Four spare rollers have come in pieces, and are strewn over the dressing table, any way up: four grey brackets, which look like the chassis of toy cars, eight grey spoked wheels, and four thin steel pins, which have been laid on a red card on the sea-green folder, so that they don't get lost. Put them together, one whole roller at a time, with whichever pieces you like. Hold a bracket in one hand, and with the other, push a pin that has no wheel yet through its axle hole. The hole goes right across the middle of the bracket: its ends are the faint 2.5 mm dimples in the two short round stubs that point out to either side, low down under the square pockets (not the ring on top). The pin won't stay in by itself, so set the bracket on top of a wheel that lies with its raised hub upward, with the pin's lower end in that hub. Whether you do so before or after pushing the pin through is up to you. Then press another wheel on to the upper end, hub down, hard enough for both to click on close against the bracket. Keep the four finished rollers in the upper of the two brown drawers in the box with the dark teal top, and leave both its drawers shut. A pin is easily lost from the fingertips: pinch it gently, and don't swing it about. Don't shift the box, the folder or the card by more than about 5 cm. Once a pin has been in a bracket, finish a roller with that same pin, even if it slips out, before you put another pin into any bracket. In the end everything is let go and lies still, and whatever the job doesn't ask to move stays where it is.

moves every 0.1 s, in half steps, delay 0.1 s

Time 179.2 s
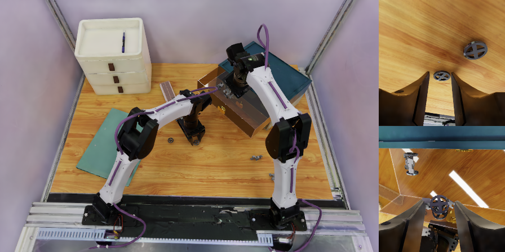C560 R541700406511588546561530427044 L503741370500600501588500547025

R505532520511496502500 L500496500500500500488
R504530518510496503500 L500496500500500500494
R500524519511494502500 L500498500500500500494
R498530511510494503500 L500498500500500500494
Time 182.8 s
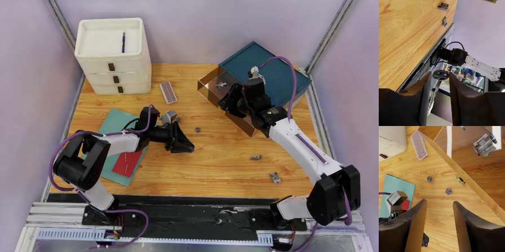C560 R529687381462552576584555504041 L501712350595532504531406512024

R443486465542448505500 L494456489520510461500
R445488462542446505500 L492466488517510464500
R446492461542446506500 L489470487516510467500
R450494458542446506500 L490470489516508473500
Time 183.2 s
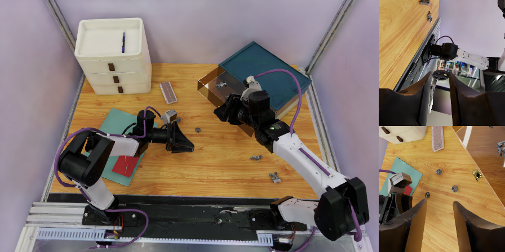C560 R524689373445540573579552531041 L501709348598518501518402508024

R451496458542446506500 L490472491516506478500
R454496459542448506500 L489474491515504482500
R457498460544448506500 L489480491514504485500
R460502459544448506500 L489488491510504486500
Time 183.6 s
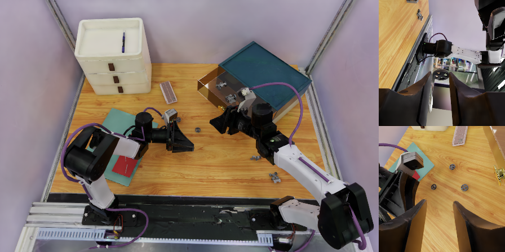C560 R519692366428527564568546557041 L501706348599510499510401504024

R463504455544446506500 L489490491509502489500
R466504457543448508500 L487490492509502489500
R468506456543448508500 L486490490509502489500
R467512454542446506500 L487490492509502489500
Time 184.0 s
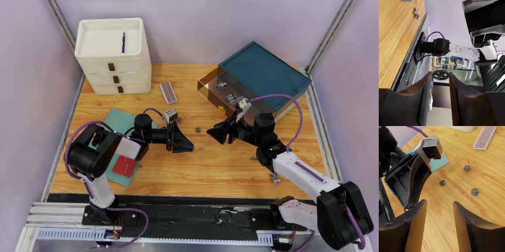C560 R516694359415515550552535578041 L501705347600506498506400503024

R468520452542446505500 L487492492509502489500
R470520451542446505500 L487492492509502489500
R472520448542448505500 L487490492509500489500
R474522448539448503500 L487490492509500490500
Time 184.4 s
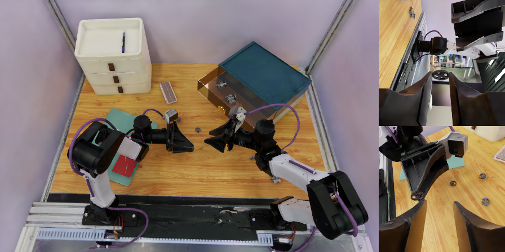C560 R512698352405506530531521593041 L501705347600503497503400503024

R476522449539450503500 L485492493508500493500
R481516462528460503500 L487492494509500495500
R475514471520470502500 L488494496507498495500
R471512478513480502500 L488496496508498497500
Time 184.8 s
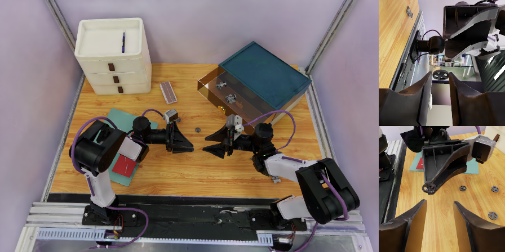C560 R510699347401501513513506599041 L501705346600501497501400502024

R469516483507484502500 L489496498508498497500
R468518486502488499500 L493496498506500498500
R471520491499490498500 L497494499506500498500
R474516492499492498500 L499494498
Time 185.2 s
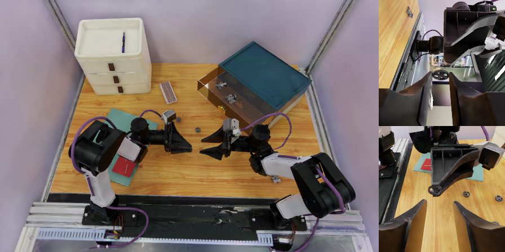C560 R507700344400500507507501600041 L500705346600501497501400500024

R473516496499492498500
R472518499499494498500
R477514502
R482510504
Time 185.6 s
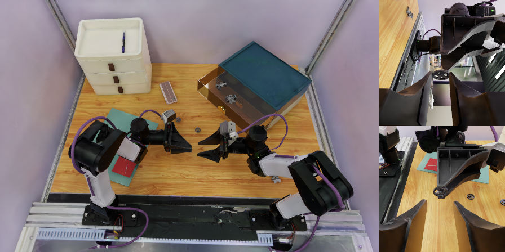C560 R504701342400500503503499600041 L499705346600500497500400500024

R486508509
R486508509
R486508509
R488508508
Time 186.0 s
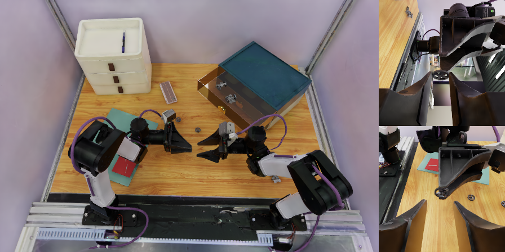C560 R504701342400500503503499600041 L499704346600500497500400499024

R488506508
R492498507
R495496504
hold
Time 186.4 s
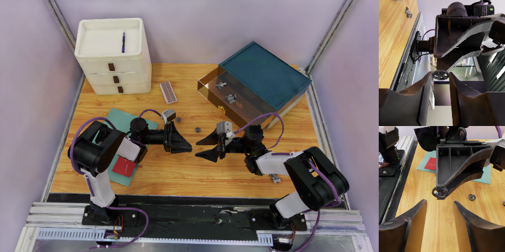C560 R503702343400501503503499600041 L499704346600500497500400499024

hold
hold
R494502500
R487502498
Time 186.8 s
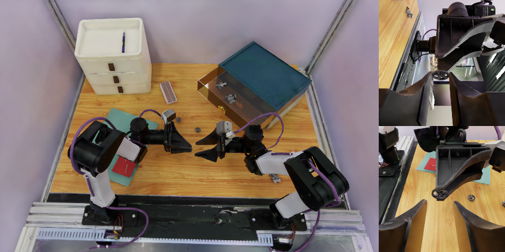C560 R502702343400501503503499600041 L499704346600500497500400499024

R483502500
R483500500
R484500501
R482500502
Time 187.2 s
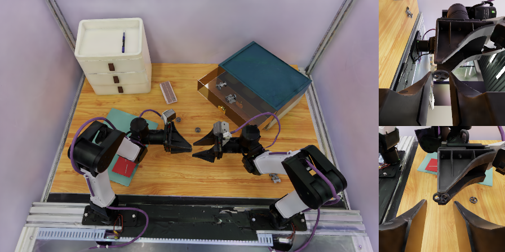C560 R500702343400501502502500600041 L499704346600500497500400499024

R485502501
R492500503
R499498503
R501496504
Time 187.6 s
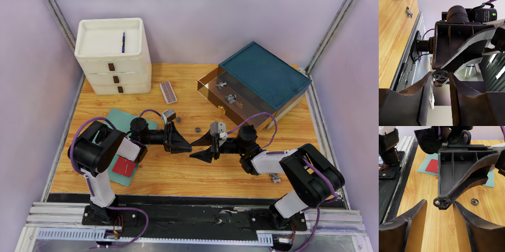C560 R498703343400501503503500600041 L499704346600500497500400499024

hold
hold
R499496503501500502494
R495496504501500502494
R497498503501500502488
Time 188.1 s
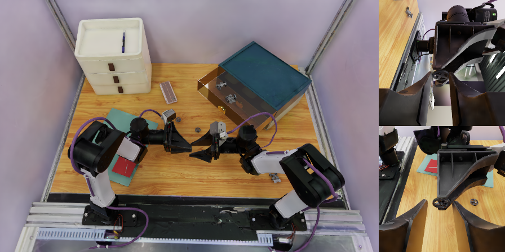C560 R498702343400501503503499600036 L499704346600500497500400499024

R497500503498500501488
R499500498498500501488
R499502498497500499488
R499502498497500499488
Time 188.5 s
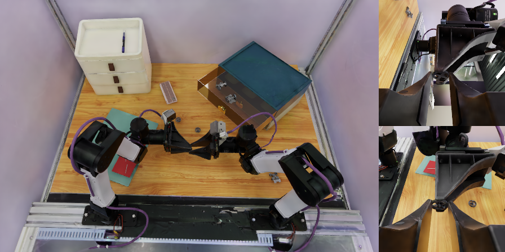C560 R497702344400500503503499600025 L499704346600500497500400499024

R499502498497500499488
R499500498497500499494 L500500500500500500515
R499502498497500499494 L500500500500500500515
R499502498497500499494 L500500500500500500512
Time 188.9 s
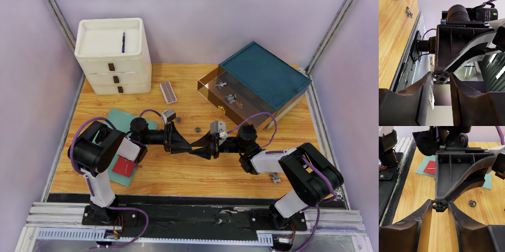C560 R497702344400500503503499600025 L499704346600500497500400499037

R499500498498498501504
hold
hold
hold
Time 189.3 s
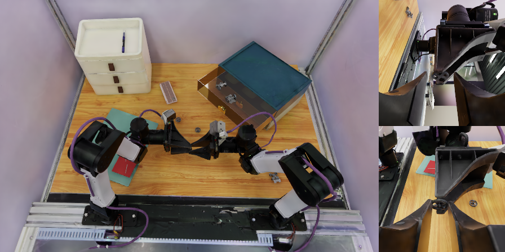C560 R497702344400500503503500600025 L499704346600500497500400499038

R518506502497502497500 L470502500
R535510505495506493500 L441504501501500502500
R535510505495506491500 L441504501
R526514502491510486500 L455500499504502505500
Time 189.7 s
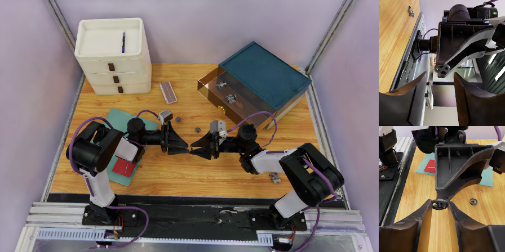C560 R500702345400502506506502600025 L492705348600501501501400500038

R513524495485512482500 L477500489503506508500
R506536500478516474500 L485506486502508512500
R500538506477520470500 L484510491500506513500
R498536511475524464500 L484516495496504514500
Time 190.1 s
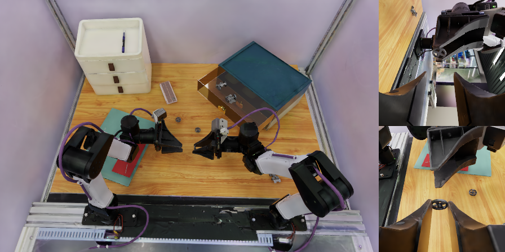C560 R500704345401511511512510599025 L490704346600505499505400497038

R497538516474528462500 L483516500496502514500
R501542515473530459500 L484512501496502514500
R503546514470532457500 L484508501498504513500
R507548514470534455500 L484508501500504513494
